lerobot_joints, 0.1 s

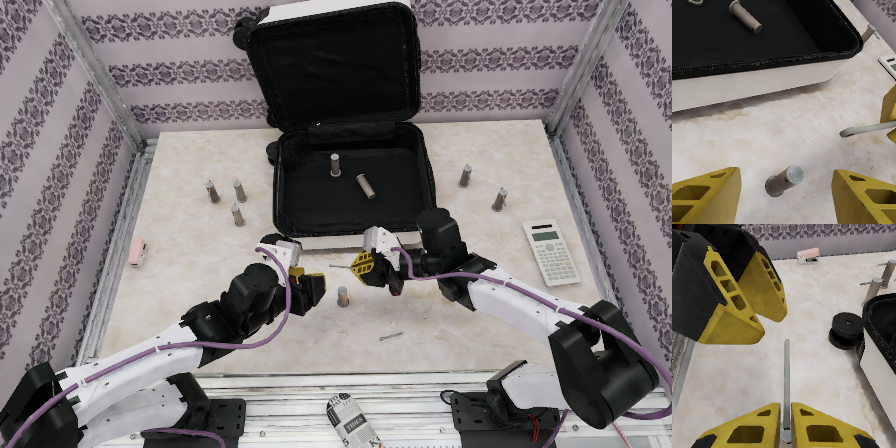R joints 29 74 36 8 -48 -23, 235 -27 173, 14 93 -35, 99 -15 -1, 3. L joints -48 57 28 0 -7 -30, 228 64 162, 66 -58 -48, -44 -81 37, 44. Camera -174 -15 977, 54 3 -84, -2 -100 -4
{"right_j1.pos": 29.0, "right_j2.pos": 74.4, "right_j3.pos": 36.1, "right_j4.pos": 8.4, "right_j5.pos": -47.7, "right_j6.pos": -23.0, "right_grip.pos": 3, "left_j1.pos": -47.6, "left_j2.pos": 56.8, "left_j3.pos": 28.3, "left_j4.pos": -0.1, "left_j5.pos": -7.4, "left_j6.pos": -29.8, "left_grip.pos": 47}

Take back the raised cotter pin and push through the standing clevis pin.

{"right_j1.pos": 29.0, "right_j2.pos": 74.4, "right_j3.pos": 36.1, "right_j4.pos": 8.4, "right_j5.pos": -47.7, "right_j6.pos": -23.0, "right_grip.pos": 0, "left_j1.pos": -42.0, "left_j2.pos": 58.9, "left_j3.pos": 35.9, "left_j4.pos": -9.5, "left_j5.pos": 5.4, "left_j6.pos": -14.0, "left_grip.pos": 48}
